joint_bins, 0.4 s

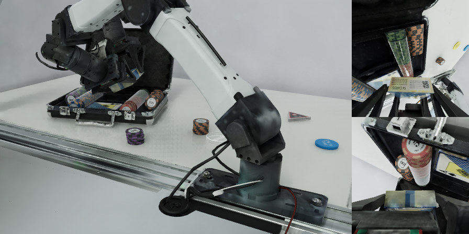R joints 77 140 115 -58 60 52, 249 45 98, 86 -13 -50, -11 89 -43, 65. L joints -39 120 101 -59 26 -47, 305 66 114, -13 -43 -89, 11 -90 42, 81. Camera -497 -514 318, 84 44 -32, 47 -88 1

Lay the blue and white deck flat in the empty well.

128 128 128 128 128 128 166 128 128 128 128 129 128 193
